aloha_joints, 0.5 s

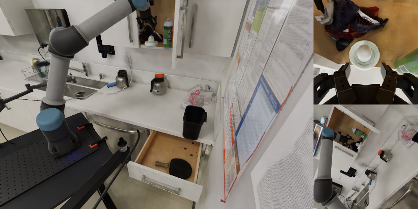R joints -190 -64 39 -90 -69 -38, 755 87 612, 45 28 -85, 53 -85 0, 58. Camera 15 -805 770, 55 60 -57, 74 -67 0
[-3.325, -1.120, 0.684, -1.565, -1.205, -0.665, 0.68]

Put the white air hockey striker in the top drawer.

[-3.325, -1.126, 0.767, -1.667, -1.155, -0.685, 0.68]
